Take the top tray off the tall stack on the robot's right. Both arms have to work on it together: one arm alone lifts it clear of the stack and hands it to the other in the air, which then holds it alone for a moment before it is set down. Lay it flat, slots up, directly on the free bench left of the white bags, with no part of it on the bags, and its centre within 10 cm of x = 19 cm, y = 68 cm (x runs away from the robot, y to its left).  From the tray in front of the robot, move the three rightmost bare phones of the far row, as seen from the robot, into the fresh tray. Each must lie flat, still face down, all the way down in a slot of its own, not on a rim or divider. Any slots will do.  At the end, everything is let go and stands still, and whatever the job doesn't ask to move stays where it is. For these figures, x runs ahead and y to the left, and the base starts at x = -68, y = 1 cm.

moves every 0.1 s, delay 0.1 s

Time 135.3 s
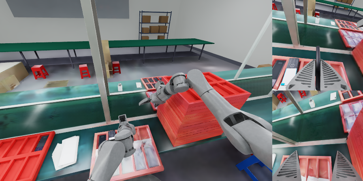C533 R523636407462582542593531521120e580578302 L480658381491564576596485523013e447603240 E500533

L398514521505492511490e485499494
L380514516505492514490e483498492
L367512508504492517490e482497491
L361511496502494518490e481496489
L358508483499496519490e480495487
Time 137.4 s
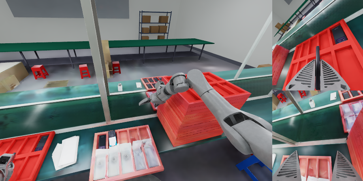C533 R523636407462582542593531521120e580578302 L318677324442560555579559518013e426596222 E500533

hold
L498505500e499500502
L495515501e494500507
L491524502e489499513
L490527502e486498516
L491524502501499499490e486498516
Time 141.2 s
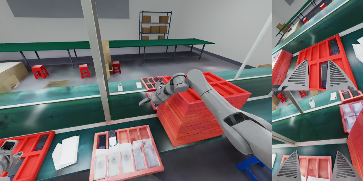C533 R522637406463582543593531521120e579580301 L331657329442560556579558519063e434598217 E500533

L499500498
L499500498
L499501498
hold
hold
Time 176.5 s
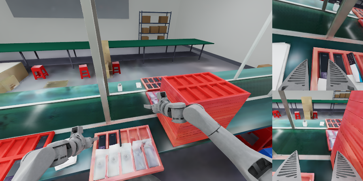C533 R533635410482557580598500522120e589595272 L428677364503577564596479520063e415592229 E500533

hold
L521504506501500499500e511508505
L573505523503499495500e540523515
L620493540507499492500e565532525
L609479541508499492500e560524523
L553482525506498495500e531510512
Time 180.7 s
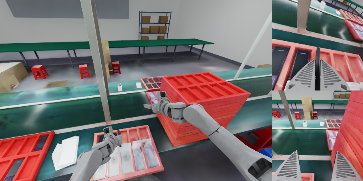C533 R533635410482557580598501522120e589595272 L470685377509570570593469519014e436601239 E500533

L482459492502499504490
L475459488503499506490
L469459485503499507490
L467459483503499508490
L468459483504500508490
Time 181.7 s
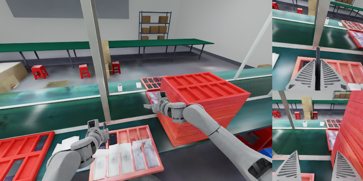C533 R533635410482557580598501522120e589595272 L451657369496566575596483520014e430597224 E500533

L501498501
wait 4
B500505500
B499510501
B499515501
B498519501
B498521501
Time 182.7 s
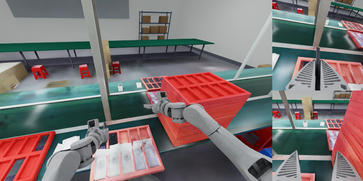C533 R533635410481557580598501522120e588595271 L450656369496565576596482520014e429597224 E500533

B498521501
B498521501
B498521501
B498521501
B498522501
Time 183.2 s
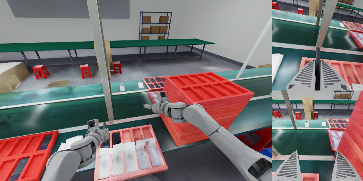C534 R535640406481557580597501523120e591599267 L452661364496565576596482521014e432602219 E500533

B498522501
B498522501
B498522501
B498522501
B498521501
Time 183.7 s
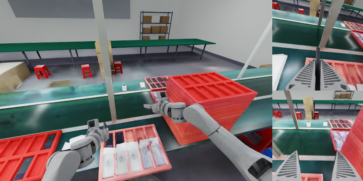C533 R532639409481557580597501522120e588599270 L449660367496565576596482521014e429601223 E500533

B498521501
B498521500
B498521501
B498522501
B498522501
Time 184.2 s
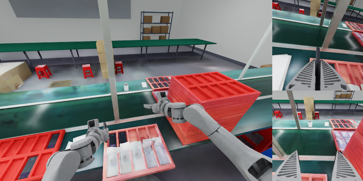C534 R532638409482557580598501522120e587598270 L449660368497565576596482520014e427600224 E500533

B498522501
B499522501
B499522501
B499517500
B500512500
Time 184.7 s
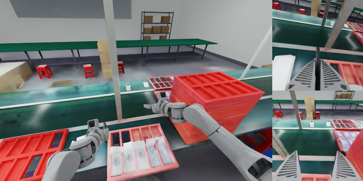C534 R532637409482557580598501522120e588597270 L449658368496565576596482520014e428599224 E500533

B501507500
hold
hold
hold
L487503495499500498490
L473506490499500496490
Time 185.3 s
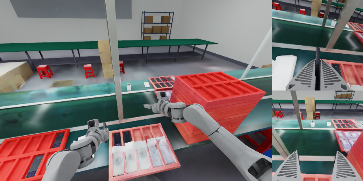C533 R535634410482557580598501521120e589594271 L451655369498565576596481519014e428596224 E500533

L466509486499501496490
L480509489499501497490
L478509489500500497490
L474509488500501495490
L465511486499500496490
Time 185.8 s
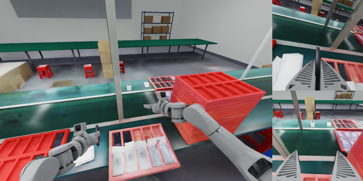C533 R535634410482557580598501521120e589594271 L438658365503565576595475519014e423591218 E500533

L478509490499500497490
L478508490499500497490
L472508488500501495490
L465510486499500495490
L477509489499500497490
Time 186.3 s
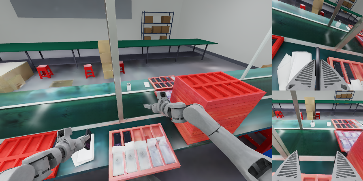C533 R535634410482557580598501521120e589594271 L422661358508565575592467519014e416585213 E500533

L478509490499500497490
L472509489500501496490
L464510487500500496490
L477508490499500497490
L477508490499500496490
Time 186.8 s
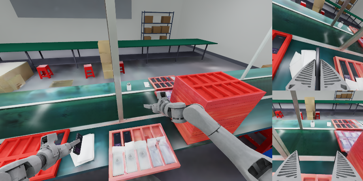C533 R535634410482557580598501521120e589594271 L410664354512565575591462518014e410581211 E500533

L472508489499500495490
L464510486499500495490
L477507491500500497490
L475507491500500497490
L471508489500500496490
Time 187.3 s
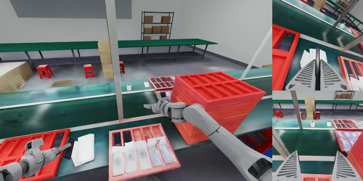C533 R535634410482557580598501521120e589594271 L398667349517564575588455518014e405577212 E500533

L463509487499500496490
L475506492499500497490
L473505493500500497490
L470506491500500496490
L464508488500500496490
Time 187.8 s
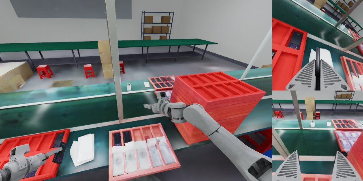C533 R535634410482557580598501521120e589594270 L384671343523562575584448518014e399573216 E500533

L473506492
L477505494499500498490
L482506494
L482506494499500498490
L486505495
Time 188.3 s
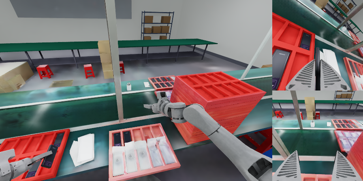C533 R535634410482557580598501521120e589594270 L371673339526561575581444518014e394569223 E500533

L488504497500500499490
L491503497
L493503497
L495503498499501499490
L496504498
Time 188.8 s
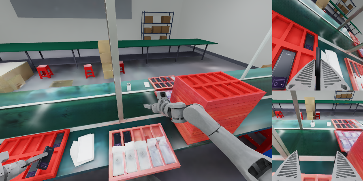C533 R535634410482557580598501521120e589594270 L367673338527560575580442518014e392568227 E500533

L494503499
L495503498
L496503498
L498503498
L500502499
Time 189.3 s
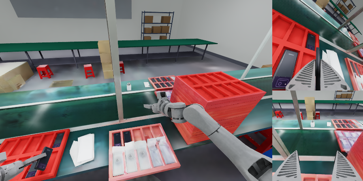C533 R535634410482557580598501521120e589594270 L365674337527560575579442518014e391568230 E500533

L501502499
L501503499
L501503499
L501502499
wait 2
L500504500500500499490e500502505
L500513503501499499490e501506515
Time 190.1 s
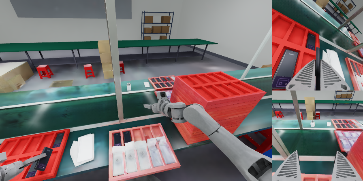C533 R535634410482557580598501521120e589594270 L365675337528561574579442518014e391568232 E500533

L500522507e503509525
L501526509e504511532
L504525510e505510536
L507520510e504507532
L505511508501500500490e503504522
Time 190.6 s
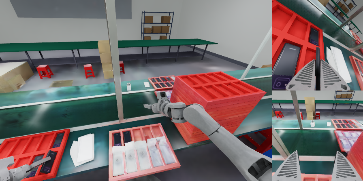C533 R535634410482557580598501521120e589594271 L367687338528561574579441518014e392572243 E500533

L500502506e502502511
L500503504e502502508
L500501505e501502506
L500502504
hold
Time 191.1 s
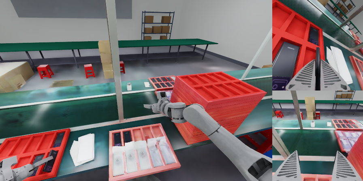C534 R535634410482557580598501521120e589594270 L368688339528560575579441517014e393572247 E500533

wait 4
L499501500499500500514
L499501500499500500512
L500502500500500500511
hold
hold
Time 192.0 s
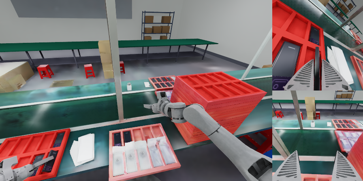C534 R535634410482557580598501521120e589594270 L367689339528560575579441517023e393572248 E500533

hold
hold
L497496499
L492493498
L489491498500500500506
L487491497499499500506
